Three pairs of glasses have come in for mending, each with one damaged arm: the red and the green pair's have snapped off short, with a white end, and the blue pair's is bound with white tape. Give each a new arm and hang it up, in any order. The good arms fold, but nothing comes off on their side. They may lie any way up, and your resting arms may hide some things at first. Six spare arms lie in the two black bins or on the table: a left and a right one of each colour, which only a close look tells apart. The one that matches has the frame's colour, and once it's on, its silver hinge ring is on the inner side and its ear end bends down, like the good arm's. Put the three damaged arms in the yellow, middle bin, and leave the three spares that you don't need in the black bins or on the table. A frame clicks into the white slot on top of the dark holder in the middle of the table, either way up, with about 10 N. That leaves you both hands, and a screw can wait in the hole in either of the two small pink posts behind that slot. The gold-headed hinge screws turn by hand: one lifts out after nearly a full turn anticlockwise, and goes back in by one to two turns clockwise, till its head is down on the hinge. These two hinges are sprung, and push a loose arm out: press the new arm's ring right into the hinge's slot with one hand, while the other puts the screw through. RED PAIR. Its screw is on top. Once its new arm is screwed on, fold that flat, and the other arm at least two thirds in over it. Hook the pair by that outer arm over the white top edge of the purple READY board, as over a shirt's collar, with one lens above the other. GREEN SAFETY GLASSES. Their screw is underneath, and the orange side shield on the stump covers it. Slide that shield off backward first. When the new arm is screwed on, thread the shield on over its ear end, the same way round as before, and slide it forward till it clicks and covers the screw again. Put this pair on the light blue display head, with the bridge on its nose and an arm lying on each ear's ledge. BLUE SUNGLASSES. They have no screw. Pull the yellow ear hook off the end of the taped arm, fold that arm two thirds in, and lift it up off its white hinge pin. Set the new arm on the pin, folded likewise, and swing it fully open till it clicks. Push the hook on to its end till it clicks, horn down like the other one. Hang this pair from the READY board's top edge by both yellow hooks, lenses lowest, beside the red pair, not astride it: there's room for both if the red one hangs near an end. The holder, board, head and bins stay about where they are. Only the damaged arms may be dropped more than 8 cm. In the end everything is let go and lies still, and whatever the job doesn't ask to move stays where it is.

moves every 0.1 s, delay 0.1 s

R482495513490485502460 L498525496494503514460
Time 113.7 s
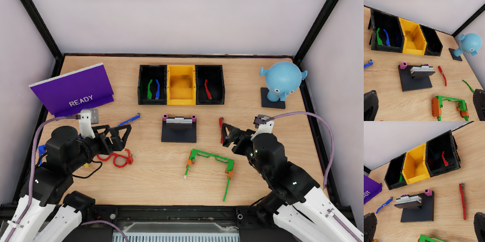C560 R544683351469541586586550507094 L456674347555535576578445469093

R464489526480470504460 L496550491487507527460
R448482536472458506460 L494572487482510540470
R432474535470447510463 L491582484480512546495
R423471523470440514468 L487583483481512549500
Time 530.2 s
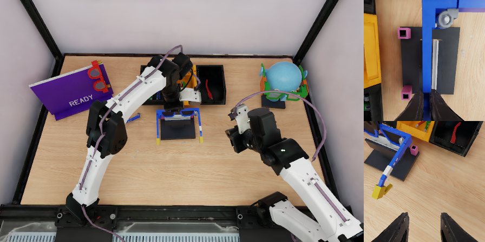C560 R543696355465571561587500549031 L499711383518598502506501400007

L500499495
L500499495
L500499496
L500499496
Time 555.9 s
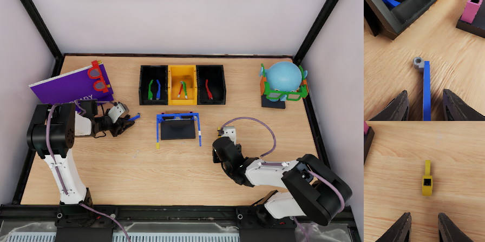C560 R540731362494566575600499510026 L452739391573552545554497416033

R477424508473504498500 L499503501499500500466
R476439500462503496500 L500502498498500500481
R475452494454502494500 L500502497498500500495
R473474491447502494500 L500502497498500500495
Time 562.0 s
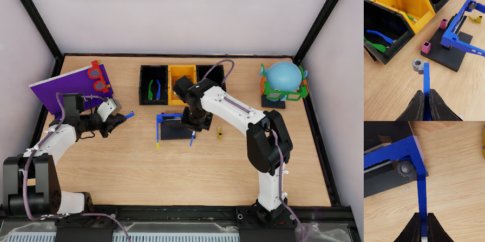C560 R514718367498600504594503467007 L452708374573553544554496416006

R480501509498548501495
R482501511498548501495
R483501513498548501495 L500498501
R488501510499536501495 L500498502
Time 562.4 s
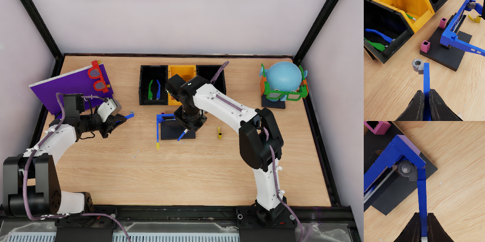C560 R509718369499600503572503431007 L452708373573553543554495416006

R492501507499523500495 L500497502
R496501505500513500495 L499497502
R497501504500507499495 L499498502
R498501503500505499495
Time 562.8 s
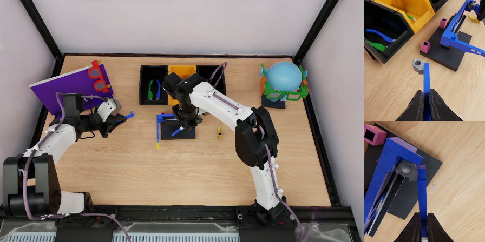C560 R506718370498600504556504417007 L452708374573553543554495416006

R499502503499504499495
R499501503
R499501502
R500501501
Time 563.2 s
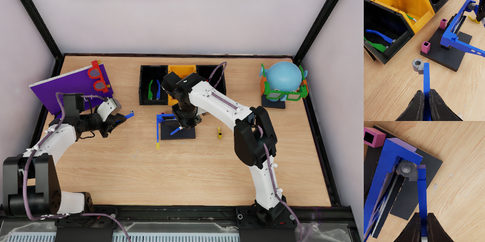C560 R506718371499600503552503415007 L452708374573553543554496416006

R500501501
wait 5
R500497501
R500492500
R500488500
R500483500
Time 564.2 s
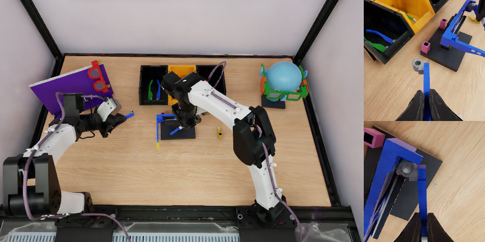C560 R506718371499600502551502414007 L452708374573553544554496416006

R500473501
R501465500
R501471500
R504482495
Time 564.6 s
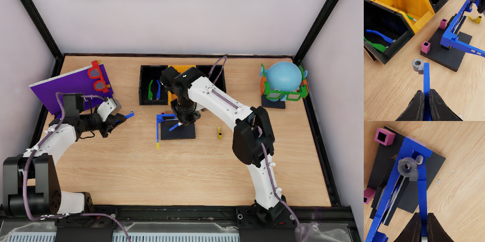C560 R504711373498600505552505415007 L452708374573553544554496416006

R507493491497499497495
R506496492497499497495
R505496494
R504495495
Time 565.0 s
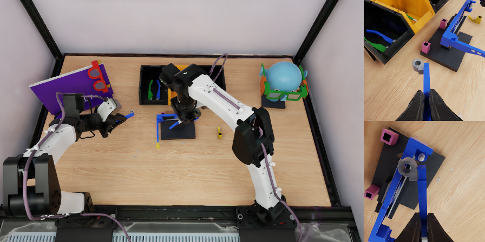C560 R505709372499600504552504415007 L452708374573553544554496416006

R503495496
R502495497
R501496499
R500497499
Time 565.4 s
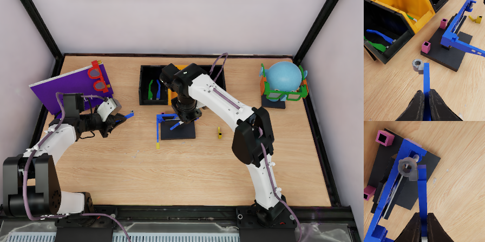C560 R506709371500600502552502415007 L452708374573553544554496416006

R500497500
R499497500
R500497500
R499497500
R500497500
R499497500
R500497500
R500497500
R499498500
R500498500
R500498500
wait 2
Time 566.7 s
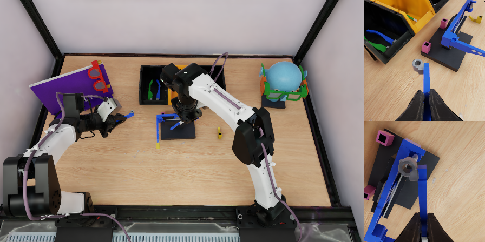C560 R506708371500600503552502415007 L452707374573553544554496416006

hold
R499502500
R499502500
R495489520508493502495
R491476540516486503495
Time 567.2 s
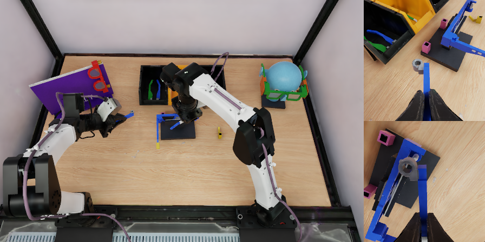C560 R506708371499600503553503415007 L452707374573553544554496416006

R487467559523479503495
R486468570527476501495
R491487577528474496495
R493501581529473492495
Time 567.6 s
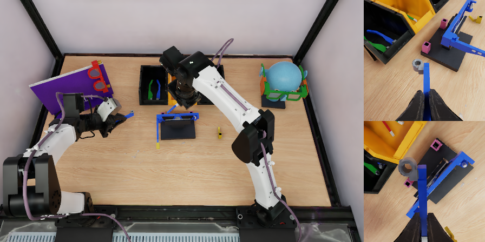C560 R502694385490596525566525429007 L452707374573553544554496416006

R493508586533473489495
R492507592537473489495
R494514593540475486495
R497524591540478484495
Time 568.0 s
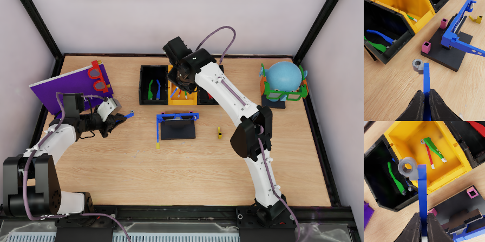C560 R501694405488587547583535456007 L452707374573553544554496416006

R499530582538482484495
R498528575536485486495
R496523558529490491495
R495521543521494495495
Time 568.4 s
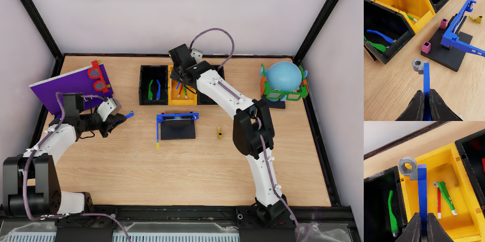C560 R503704423490573568593531482007 L452707374573553544554496416006

R495522528514497498495
R496524520510499500495
R498534516507500500495
R499544513505500500495
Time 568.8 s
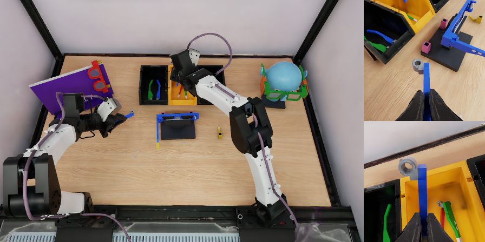C560 R502709429488565575595530490007 L452707374573553544554496416006

R499550512504501500495
R500551511503501500495
R500536511504501501495
R500523510504501501495
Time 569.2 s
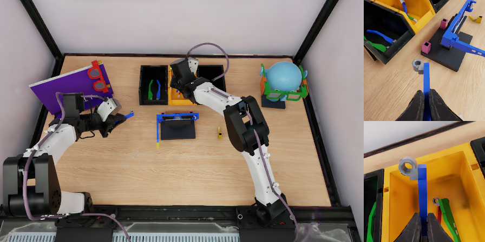C560 R502721430489565575595528490007 L452707374573553544554496416006

R500511510504501501495
R500507510504501501495
R501509509503501501495
R501509508503501501495
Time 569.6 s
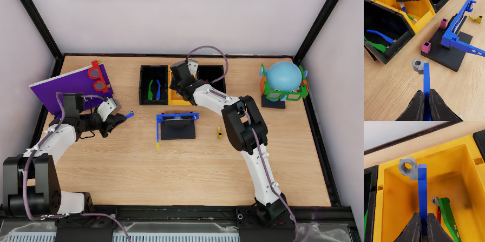C560 R501723430488564576595529490007 L452707374573553544554496416006

R501509507503501500495
R502508505
R501504503
hold
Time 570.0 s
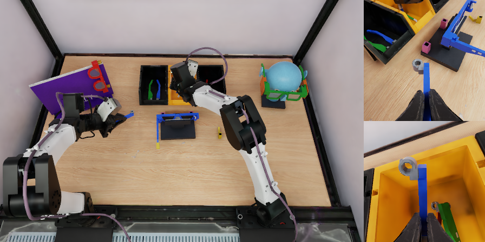C560 R502725432489562578595530490007 L452707374573553544554496416006

hold
hold
R501501498
R501501498
